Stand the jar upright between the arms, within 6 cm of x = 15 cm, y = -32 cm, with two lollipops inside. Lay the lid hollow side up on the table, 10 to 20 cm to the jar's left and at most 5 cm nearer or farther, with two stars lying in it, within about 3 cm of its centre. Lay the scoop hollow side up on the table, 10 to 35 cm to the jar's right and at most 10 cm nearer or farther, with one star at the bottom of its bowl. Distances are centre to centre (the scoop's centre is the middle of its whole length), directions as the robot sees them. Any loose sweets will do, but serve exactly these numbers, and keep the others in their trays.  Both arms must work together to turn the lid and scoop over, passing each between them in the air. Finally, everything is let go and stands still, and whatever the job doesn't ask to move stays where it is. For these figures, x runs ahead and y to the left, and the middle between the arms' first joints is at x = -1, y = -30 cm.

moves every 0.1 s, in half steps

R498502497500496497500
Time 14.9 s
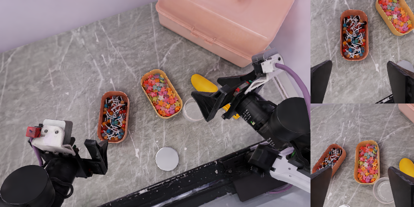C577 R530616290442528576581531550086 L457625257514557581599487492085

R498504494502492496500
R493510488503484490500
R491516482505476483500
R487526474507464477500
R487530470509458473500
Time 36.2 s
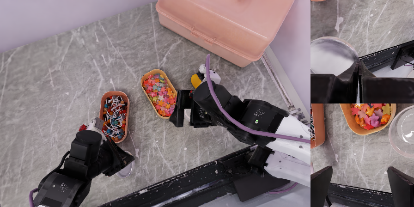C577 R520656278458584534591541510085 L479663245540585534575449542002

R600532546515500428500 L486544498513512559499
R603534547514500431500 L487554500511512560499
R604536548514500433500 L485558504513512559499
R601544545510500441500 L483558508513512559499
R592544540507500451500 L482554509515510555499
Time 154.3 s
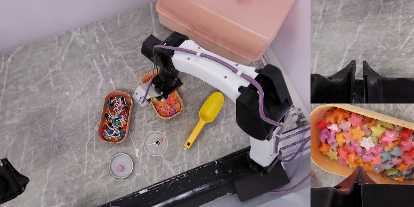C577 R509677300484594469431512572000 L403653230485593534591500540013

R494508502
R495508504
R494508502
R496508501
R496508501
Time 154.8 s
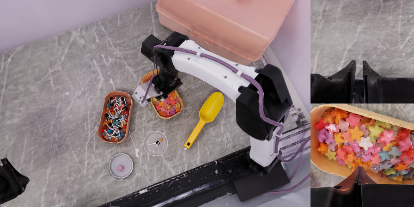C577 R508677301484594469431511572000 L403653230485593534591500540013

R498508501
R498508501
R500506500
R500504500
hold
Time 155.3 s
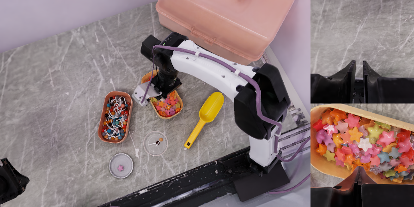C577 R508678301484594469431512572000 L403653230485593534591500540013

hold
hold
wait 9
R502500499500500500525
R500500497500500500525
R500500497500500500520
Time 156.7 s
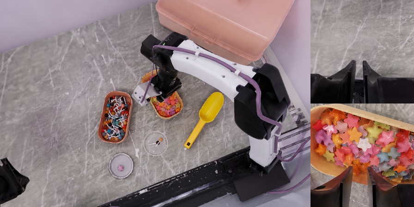C577 R508678301484594469431512572024 L403653230485593534591500540013

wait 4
R500496500
R500490500502500503500
R498482501504500505500
R497474502505500506500
R497468502506500508500
R495464504507500509500
R495464504509500508500
R495466504509500508500
R497470502508500507500
R498474504505500506500
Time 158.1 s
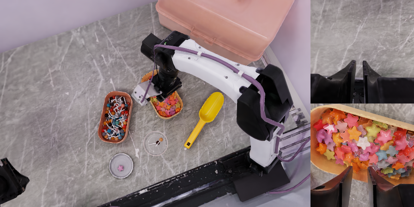C577 R507676301482594470431510572024 L403653230485593534591500540013

R500476503505500506500
R500476503505500506500
R498478501505500506500
R498484501
R498496501
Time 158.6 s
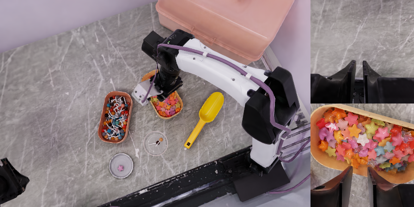C577 R507672301479594472431506572024 L403653230485593534591500540013

R498506501
R500508500
R500508500
R500506500
R500506500
R500506500
R500506500
R501506502
R500506500
R502506499499504498500
R502504499499508498500
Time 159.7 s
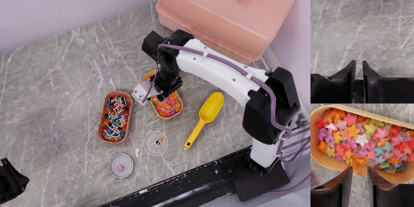C577 R507672301479594473431506572024 L403653230485593534591500540013

R502504499499518498500
R503502498498528501500
R503500498500538503500
R502492499501546504500
R497476505505552509500
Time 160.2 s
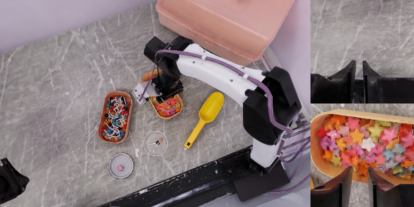C577 R509677299478594473445511583024 L403653230485593534591500540013

R492466509507556512500
R490466510507558512500
R490470510507558512500
R490474510506558511500
R493476511506558511500
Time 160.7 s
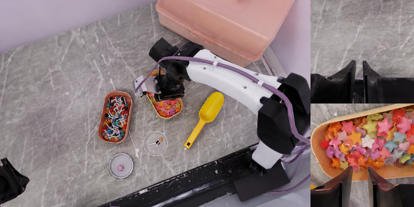C577 R509675297469593481474511596024 L403653230485593534591500540013

R493474513509560511500
R494474515510560510500
R495476519512560509500
R492476522512560509500
R493480521512560509500
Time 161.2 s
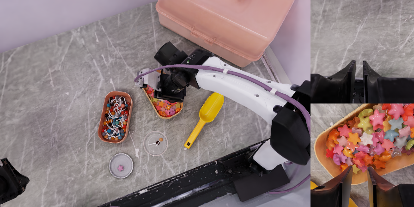C577 R510675296463592492506512599024 L403653230485593534591500540013

R493480521512558509500
R493480521513558507500
R492478522513560507500
R490478520515560509500
R490478520515560509500
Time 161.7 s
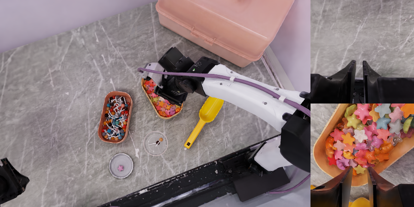C577 R512676296462593504538512592024 L403653230485593534591500540013

R490478520515558509500
R489476521515560509500
R490478523515556509500
R490478523515552509500
R490476523516542508500
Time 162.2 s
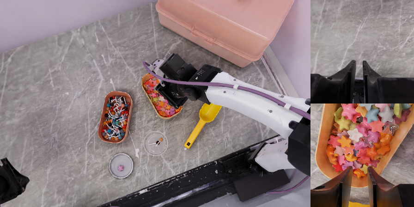C577 R512676295465592515564512576024 L403653230485593534591500540013

R490476523516534508500
R490476523516522508500
R490476523515514506500
R491476525515508506500
R490476523517506505500
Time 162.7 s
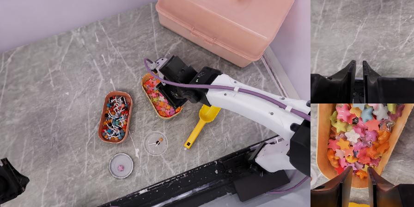C577 R512676295466592519571512569024 L403653230485593534591500540013

R490476523517506505500
R490478520514504505500
R494484515511502504500
R496492508
R498498504
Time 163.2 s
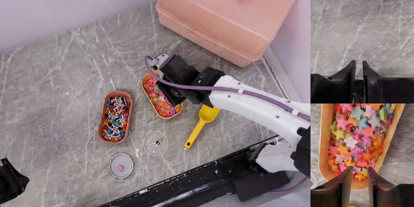C577 R511673298464590526572509568024 L403653230485593534591500540013

hold
hold
hold
hold
R500502497
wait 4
R502504499495502497500
R504506499491506495500
R504510499484512490500
R504514502478516484500
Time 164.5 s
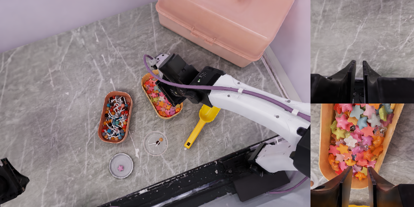C577 R510673298466591525574509567024 L403653230485593534591500540013

R505522503475518481500
R512530499474518480500
R519536492477516480500
R521534494482512484500
R519530495485508487500
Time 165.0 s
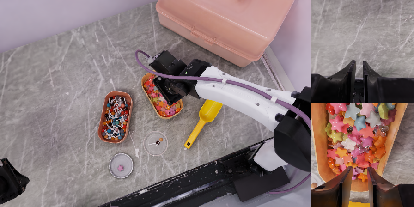C577 R510677297475595517579509561024 L403653230485593534591500540013

R514526499489506489500
R511520501491506492500
R510520503491506492500
R510522503491504492500
R510522503491504492500
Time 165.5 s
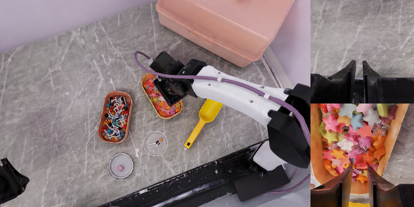C577 R511680297479597515580509560024 L403653230485593534591500540013

R510518503492504493500
R510512503493504495500
R508508504493504495500
R508508504493504495500
R508508504493504495500
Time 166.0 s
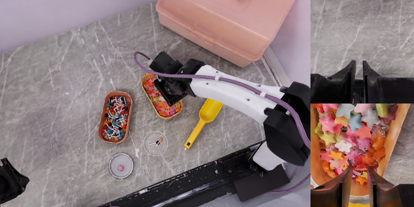C577 R512681297480597513580508559024 L403653230485593534591500540013

R507508502496504495500
R507506499
R503502498
hold
hold
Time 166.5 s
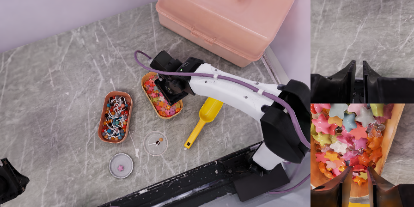C577 R513682297482598512581508558024 L403653230485593534591500540013

hold
hold
R498500501
R497500502
R497502502
R497502502
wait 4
R498502501500500500494
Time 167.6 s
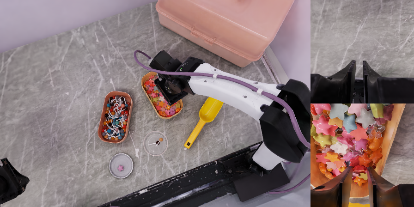C577 R512682297482598512581508558024 L403653230485593534591500540013

R498500501500500500494
R498500501500500500488
R498500501500498500489
R498500501500498503490
R497500500500498503491
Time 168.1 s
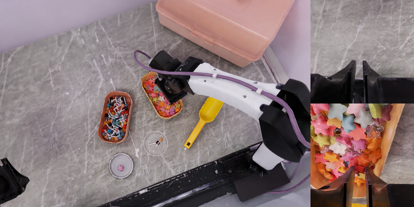C577 R512682297483598512581507558017 L403653230485593534591500540013

R497500500500500503494
R498500501501500502494
R497492502502500503504
R495484504504500505500
R494476505506500508500
R492468506507500509500
R492468506507500509500
R492468506507500509500
R494468505507500509500
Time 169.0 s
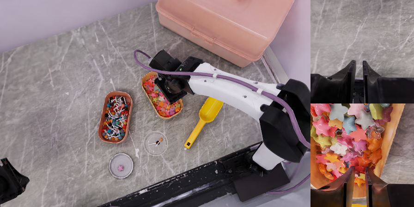C577 R512682298482597513581508558017 L403653230485593534591500540013

R495470504506500508500
R498474504505500506500
R500486500
R502500499
R504508499
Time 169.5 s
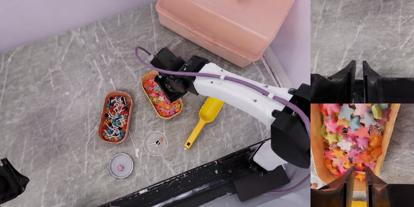C577 R511677299477596516581509558017 L403653230485593534591500540013

R504508499
R504508499
R503508498
R504508499
R504508499
R504506499
R503506498
R503506498
R502506496
R502500499500498500500
R502492499501500502500
R493476495507498505500
R487460493509498508500
R467446475510498510500
R448432459513498513500
R452438461511498511500
R447446458511500507500
R445452459509502505500
